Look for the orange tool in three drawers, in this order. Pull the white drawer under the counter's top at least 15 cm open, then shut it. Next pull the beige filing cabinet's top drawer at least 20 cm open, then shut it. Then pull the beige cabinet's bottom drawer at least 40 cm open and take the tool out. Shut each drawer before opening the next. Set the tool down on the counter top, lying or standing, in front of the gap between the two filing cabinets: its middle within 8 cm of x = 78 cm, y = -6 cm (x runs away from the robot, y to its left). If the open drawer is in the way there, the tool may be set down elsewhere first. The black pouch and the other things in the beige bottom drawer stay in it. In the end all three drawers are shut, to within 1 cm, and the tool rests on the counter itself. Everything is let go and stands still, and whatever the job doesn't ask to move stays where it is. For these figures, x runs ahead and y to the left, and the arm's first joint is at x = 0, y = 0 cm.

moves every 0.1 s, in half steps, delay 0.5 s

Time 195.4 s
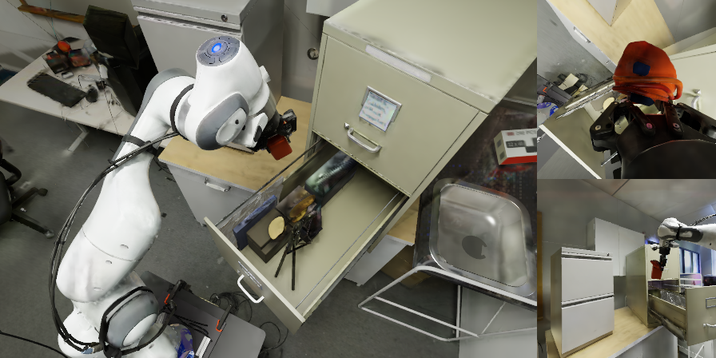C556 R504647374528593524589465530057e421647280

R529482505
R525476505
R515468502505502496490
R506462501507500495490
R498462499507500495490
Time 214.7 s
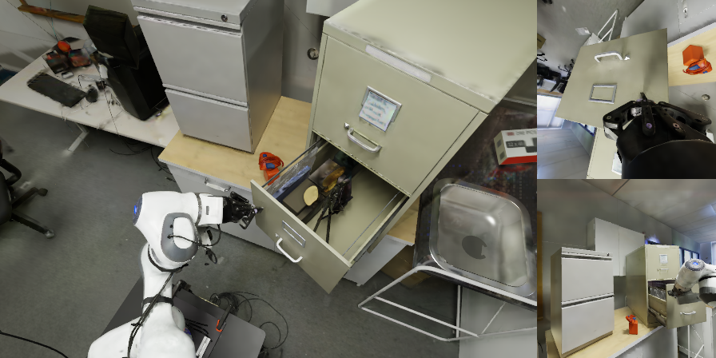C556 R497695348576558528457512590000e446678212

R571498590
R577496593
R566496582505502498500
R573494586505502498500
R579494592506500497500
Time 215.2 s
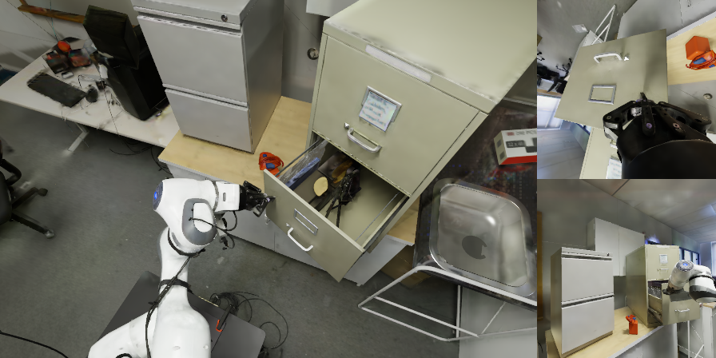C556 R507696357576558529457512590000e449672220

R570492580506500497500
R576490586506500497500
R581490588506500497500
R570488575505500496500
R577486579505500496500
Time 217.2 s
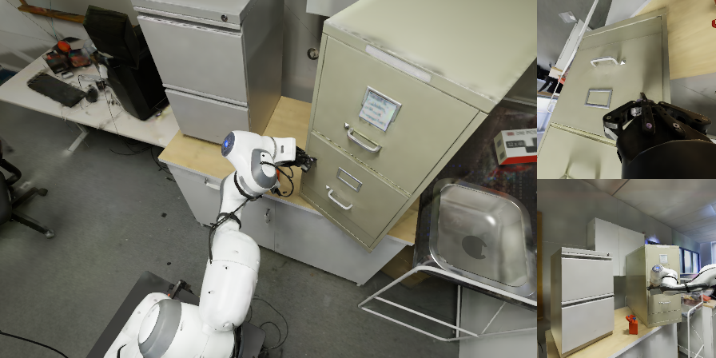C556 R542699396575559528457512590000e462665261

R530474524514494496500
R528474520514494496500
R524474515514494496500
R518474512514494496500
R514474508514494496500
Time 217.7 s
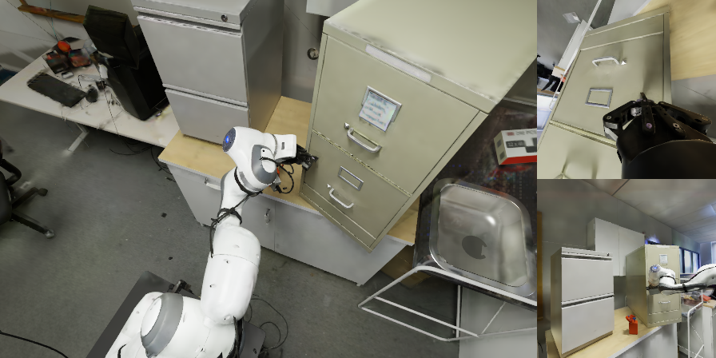C556 R543699396576560525459514590000e462665264

R511474504512494495500
R511474504512496495500
R511474504511498497500
R511474504509498496500
R511474504509498496500
R511474504509498496500
R511474504509498496500
R511476504509500496500
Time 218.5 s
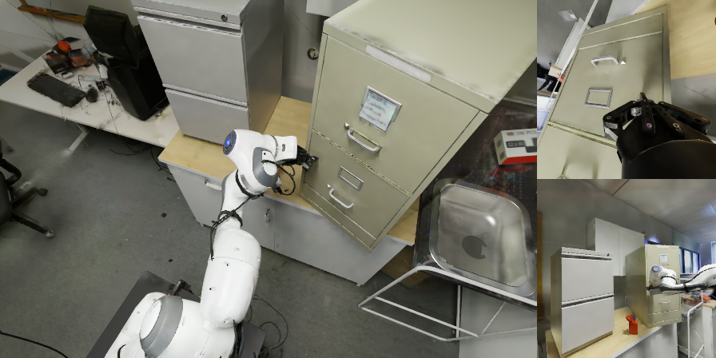C556 R543699396576559528457513589000e462665263

R511478504507500495500
R511478504506500497500
R511478504506500497500
R511478504506500497500
R511478504506500497500
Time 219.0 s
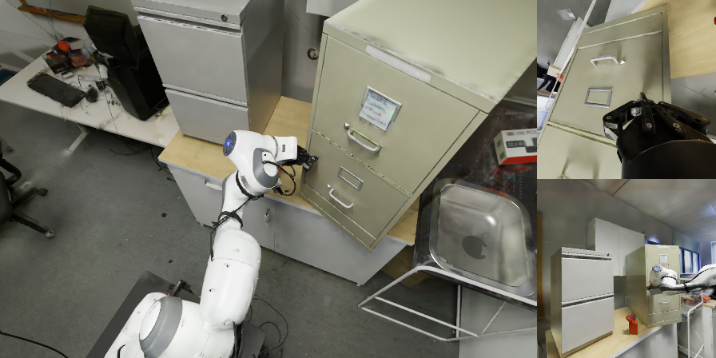C556 R543698396575559529456512589000e462665262

R511478504506500497500
R511478504506500497500
R511478504506500497500
R511478504506500497500
R491478483506500497500
R468478462506502497500
R468484462
R456498448501502498540
R449510444500502500540
R445512442500504500540
R457514453500504500540
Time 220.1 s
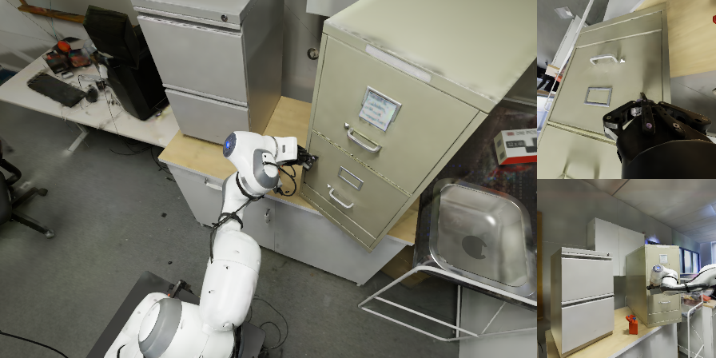C556 R543696396575558531456511589000e461665260

R461516458499504502540
R466518463500504504540
R469516465500504504537
R471514466500504504527
R475514468500504504517
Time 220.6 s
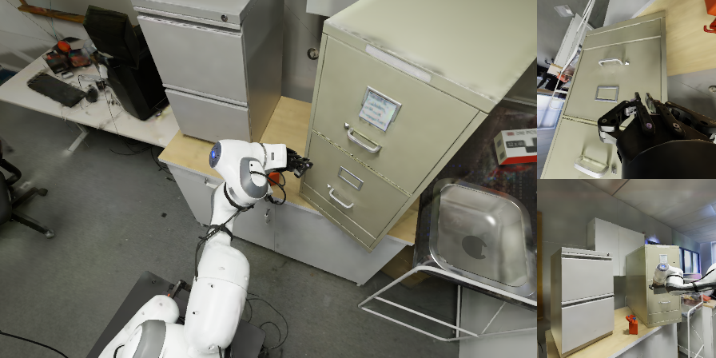C556 R535693388576556532455510589028e457663251

R476514469500506504508
R479516468499506506500
R481514469499506506500
R481514469499506506500
R485514473499506506500
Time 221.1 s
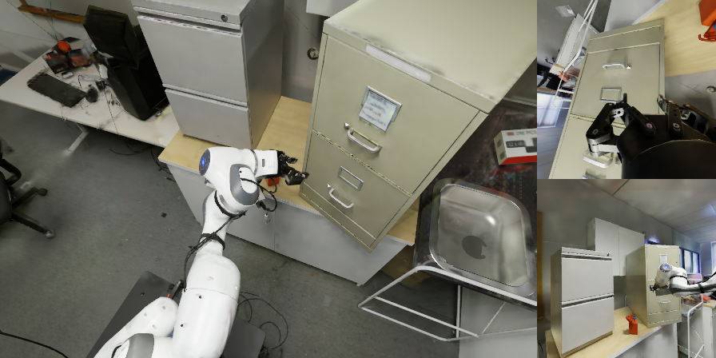C556 R530693384577555533455511588076e454662246

R488516477499506506500
R492516482499506506500
R494514483500506504500
R494514483500506504500
R494512483500506504500
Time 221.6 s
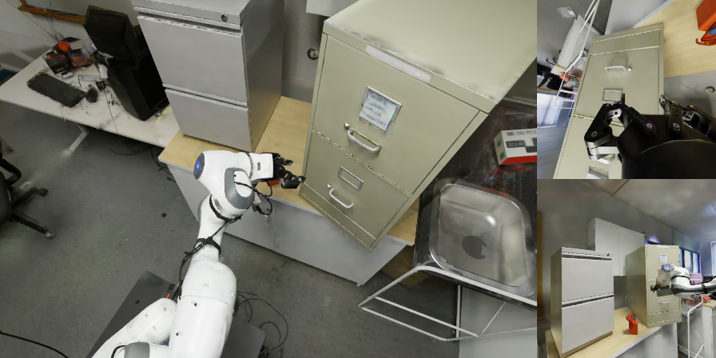C556 R527693381577555533455511589080e453662243

R496510486
R496508491
R497506496
R498504499
hold
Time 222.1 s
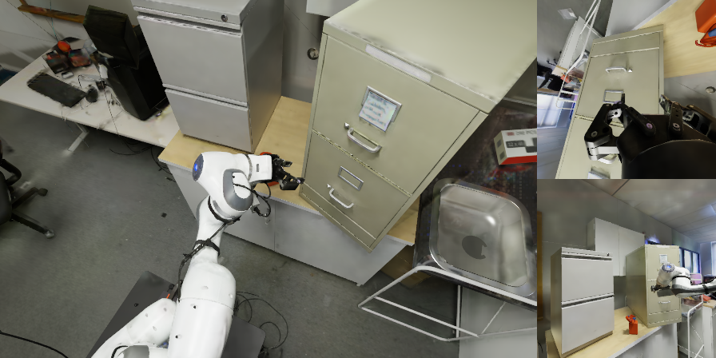C556 R526694380577555532456510589080e453662242

hold
hold
hold
hold
hold
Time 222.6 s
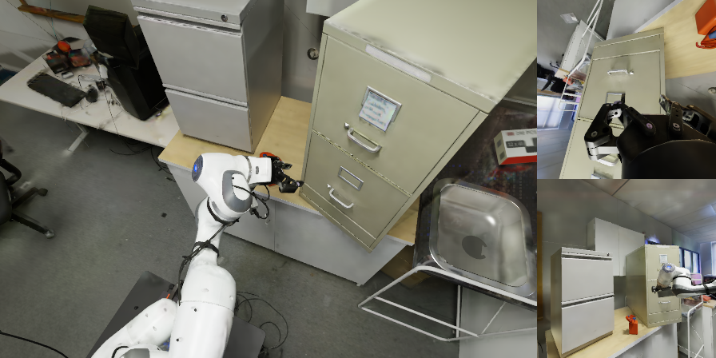C556 R526695379577556531457510590080e453663241

hold
hold
hold
hold
hold
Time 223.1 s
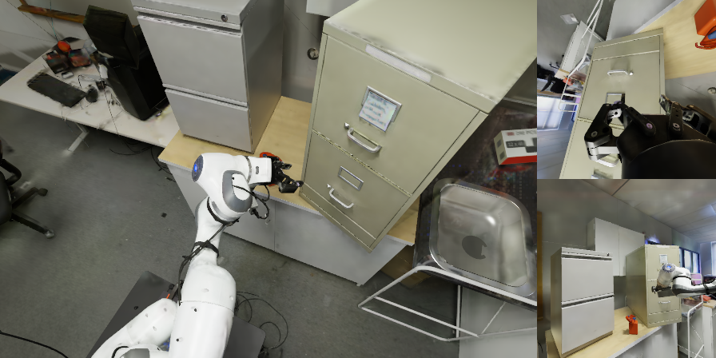C556 R526695379576557531457509590080e453663241

hold
hold
hold
hold
hold
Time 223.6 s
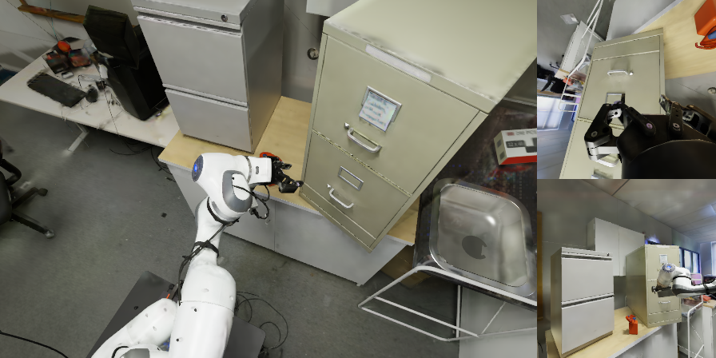C556 R526695379576557531457509590080e453663241

done
